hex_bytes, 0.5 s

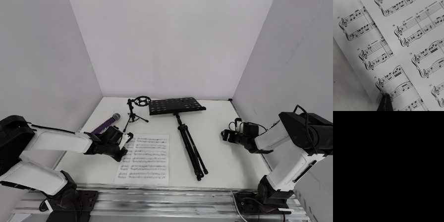R 413 651 533, -7 61 79, -98 -17 5, 94. L -219 661 398, 24 90 37, 82 1 -57, 0. Camera 676, 1 66 76, 100 -2 0

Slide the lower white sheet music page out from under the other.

8008008008008008000008288007DB7FD8137F7FFF
